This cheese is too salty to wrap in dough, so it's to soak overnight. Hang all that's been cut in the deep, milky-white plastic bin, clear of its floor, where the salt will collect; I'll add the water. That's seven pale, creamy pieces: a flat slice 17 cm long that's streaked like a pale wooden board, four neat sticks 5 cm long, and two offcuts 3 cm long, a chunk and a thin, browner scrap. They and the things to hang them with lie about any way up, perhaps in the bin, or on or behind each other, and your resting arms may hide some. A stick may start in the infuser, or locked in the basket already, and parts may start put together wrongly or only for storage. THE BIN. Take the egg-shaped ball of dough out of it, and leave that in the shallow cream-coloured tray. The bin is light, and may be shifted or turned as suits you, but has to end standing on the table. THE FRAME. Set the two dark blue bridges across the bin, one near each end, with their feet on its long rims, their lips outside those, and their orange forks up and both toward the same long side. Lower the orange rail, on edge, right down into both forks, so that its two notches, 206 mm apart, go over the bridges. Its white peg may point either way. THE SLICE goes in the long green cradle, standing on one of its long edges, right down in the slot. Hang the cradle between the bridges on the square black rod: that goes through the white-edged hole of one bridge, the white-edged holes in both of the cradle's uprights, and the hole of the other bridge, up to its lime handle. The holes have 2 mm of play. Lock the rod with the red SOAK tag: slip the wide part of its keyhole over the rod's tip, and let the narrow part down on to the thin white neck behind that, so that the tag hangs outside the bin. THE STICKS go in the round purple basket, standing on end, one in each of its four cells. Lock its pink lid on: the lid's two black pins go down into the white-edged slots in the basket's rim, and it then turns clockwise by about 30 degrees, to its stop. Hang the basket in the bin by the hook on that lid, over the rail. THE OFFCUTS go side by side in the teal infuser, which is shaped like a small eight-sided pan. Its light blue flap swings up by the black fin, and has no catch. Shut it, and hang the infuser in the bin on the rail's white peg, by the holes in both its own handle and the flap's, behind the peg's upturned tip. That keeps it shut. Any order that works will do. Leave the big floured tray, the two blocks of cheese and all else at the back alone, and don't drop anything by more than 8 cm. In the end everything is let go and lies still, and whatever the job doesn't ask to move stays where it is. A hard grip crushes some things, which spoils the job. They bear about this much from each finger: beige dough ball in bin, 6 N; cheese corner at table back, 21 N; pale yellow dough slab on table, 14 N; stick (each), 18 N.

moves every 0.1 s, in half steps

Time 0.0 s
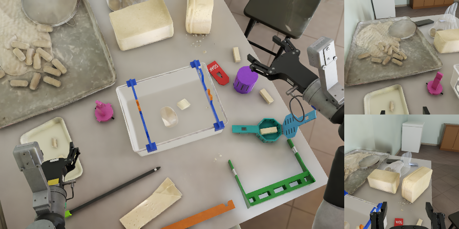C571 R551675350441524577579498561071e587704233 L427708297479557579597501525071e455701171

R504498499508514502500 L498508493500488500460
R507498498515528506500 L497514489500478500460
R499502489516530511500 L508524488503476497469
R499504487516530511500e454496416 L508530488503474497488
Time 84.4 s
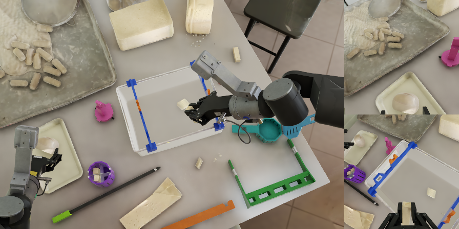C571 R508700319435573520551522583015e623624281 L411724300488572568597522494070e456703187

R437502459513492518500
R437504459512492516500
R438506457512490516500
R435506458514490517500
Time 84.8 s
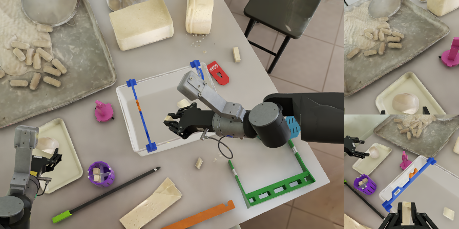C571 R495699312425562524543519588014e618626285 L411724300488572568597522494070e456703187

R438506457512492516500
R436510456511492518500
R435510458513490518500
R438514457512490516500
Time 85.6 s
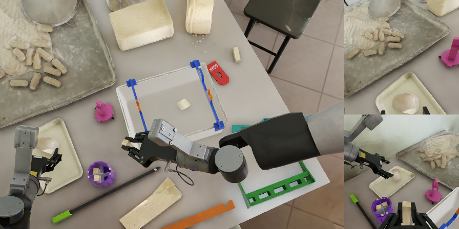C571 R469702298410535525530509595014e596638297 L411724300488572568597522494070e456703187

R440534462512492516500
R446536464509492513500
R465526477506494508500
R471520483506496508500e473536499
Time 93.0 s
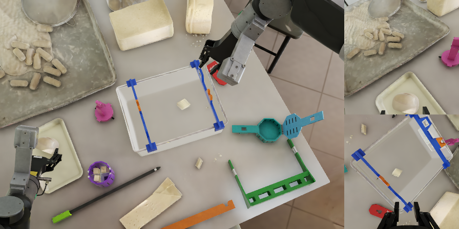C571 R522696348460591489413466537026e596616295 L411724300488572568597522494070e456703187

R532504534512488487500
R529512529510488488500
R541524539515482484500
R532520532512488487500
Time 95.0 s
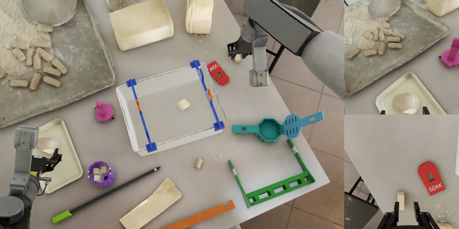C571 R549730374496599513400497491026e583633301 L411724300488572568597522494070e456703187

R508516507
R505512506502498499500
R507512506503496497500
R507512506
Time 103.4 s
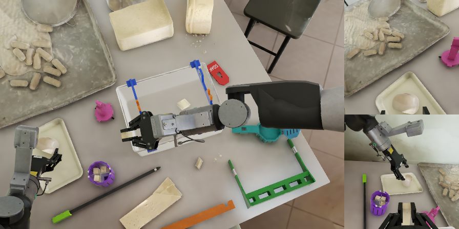C571 R469695300407535492484479597014e601633296 L411724300488572568597522494070e456703187

R459532448484512512500
R463538450484512512500
R459540453483514514500e463568504
R463548450483512514500e462572502
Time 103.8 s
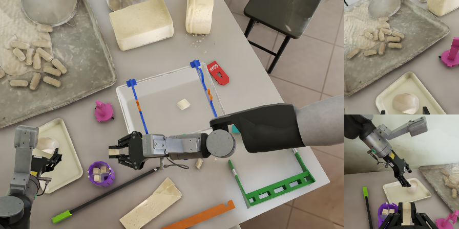C571 R461702292403525499496488599014e594643297 L411724300488572568597522494070e456703187

R474530467487508509500
R481526474490506505500
R478520481491508508500
R480524475492506506500
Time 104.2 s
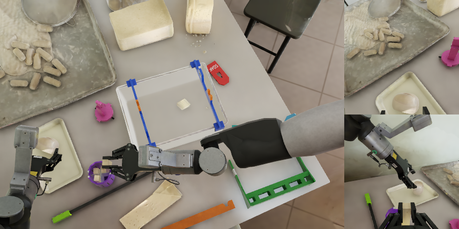C571 R457708287402521503502495600014e589651297 L411724300488572568597522494070e456703187

R483520480494506507500
R485512485494504505500
R487512486495502503500
R488506490497504503500
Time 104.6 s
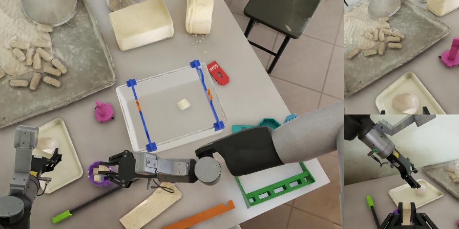C571 R455711285402518505505498600014e586656296 L411724300488572568597522494070e456703187

R490506491497504503500
R490506491496502505500
R490508493496502505500
R493506494
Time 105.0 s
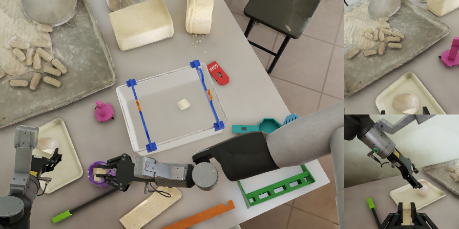C571 R453712283402516507507500600014e584658296 L411724300488572568597522494070e456703187

R497500497
hold
R498496499
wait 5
R499514498
R497526495
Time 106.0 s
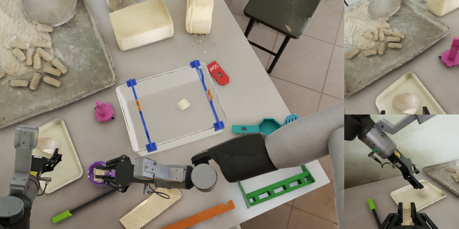C571 R452713283401515507507500600014e583660295 L411724300488572568597522494070e456703187

R501534496
R505532497
R507528498
R505518497
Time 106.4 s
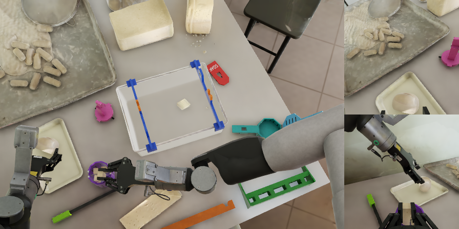C571 R453717282401515507507500600014e582662294 L411724300488572568597522494070e456703187

R502516499
R502516501
R502520499
R502520499
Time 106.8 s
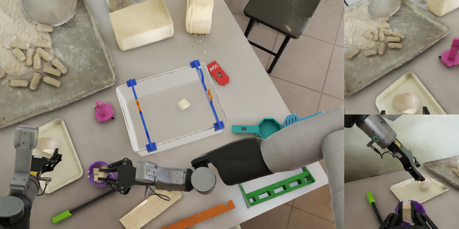C571 R453720282401515507507500600014e581663294 L411724300488572568597522494070e456703187

R502520499
R502514499
R502508499
R502504499
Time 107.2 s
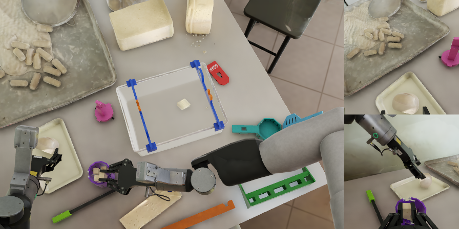C571 R453722282401515507507500600014e581664293 L411724300488572568597522494070e456703187

R502504499
hold
hold
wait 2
R500502500500502500514
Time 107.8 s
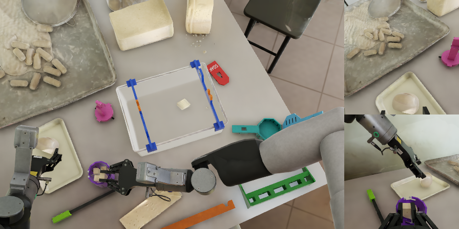C571 R453722282401515507507500600015e581664293 L411724300488572568597522494070e456703187

R500500500500502500513
R500500500498500499509
R498500499
hold
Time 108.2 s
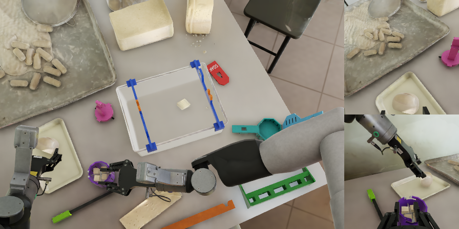C571 R453722282401516507507501600025e582664294 L411724300488572568597522494070e456703187

hold
R525476501503498497500
R548454499504496495500
R556464508510488486500
R551486511515480475500
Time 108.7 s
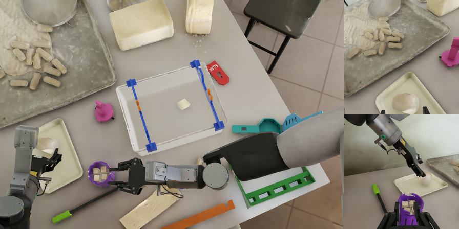C571 R462718281403524501500496600025e589655295 L411724300488572568597522494070e456703187

R549492518517480471500
R547492518518480474500
R547494516518478474500
R547494516518478474500
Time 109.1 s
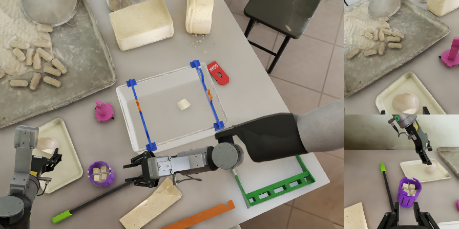C571 R471718283410543490482486597025e596642297 L411724300488572568597522494070e456703187

R547492518518480474500
R547494516519480472500
R546494513519478472500
R546496515516478473500e514462494
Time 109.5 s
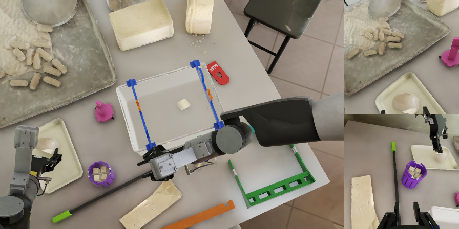C571 R480718285422560484466480592025e598632297 L411724300488572568597522494070e456703187

R546500515516478473500e512470495
R543502517518480474500
R543506517518478474500
R547512511516478473500
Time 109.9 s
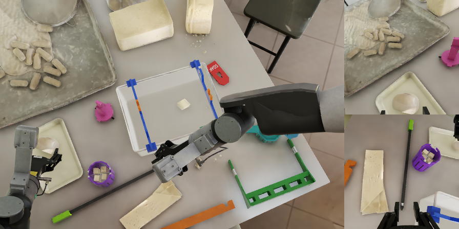C571 R491720288441578480445479581025e599625296 L411724300488572568597522494070e456703187

R546518513516478473500
R546522513517478471500e487488502
R546526513519478472500e484494504
R541524510515478475500
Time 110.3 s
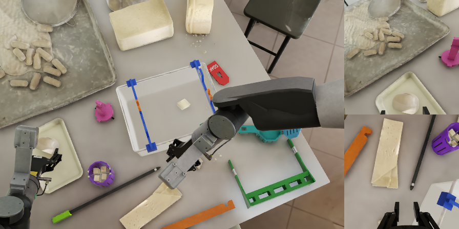C571 R500724290458589483431481570025e596622297 L411724300488572568597522494070e456703187

R545524509514478473500
R549526512517478471500
R545524511516480473500e476500505
R537520509513484477500e484510506
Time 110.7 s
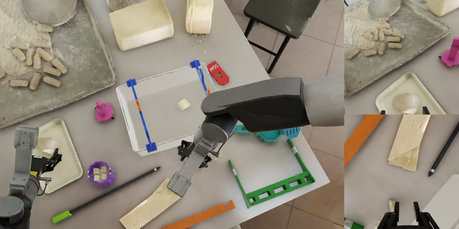C571 R511730293482598490417490555025e590619298 L411724300488572568597522494070e456703187

R525516501507488483500
R513510499505492491500
R514510502504494493500
R518510503505492491500e498512501
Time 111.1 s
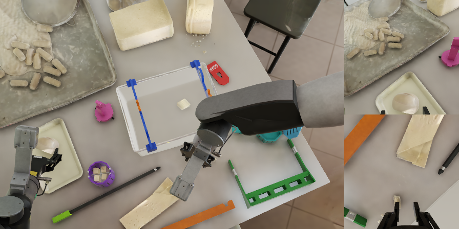C571 R514732294489599493413494549025e587620299 L411724300488572568597522494070e456703187

R518508501505492489500e499516504
R511508497502496492500
R509508498502496494500
R511508499502494492500
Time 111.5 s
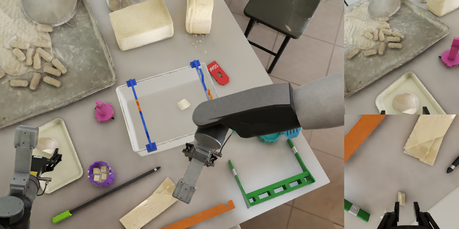C571 R516733294494600495411497546025e586621299 L411724300488572568597522494070e456703187

R516508501503494490500
R510506501504496495500e504514501
R504502501e508514500
R500502494
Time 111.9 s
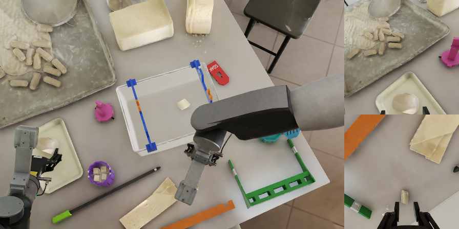C571 R518734295498600498410499543025e586623299 L411724300488572568597522494070e456703187

R501500496
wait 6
R501512498498498499500
R501522498498496499500
R500524500500494500500
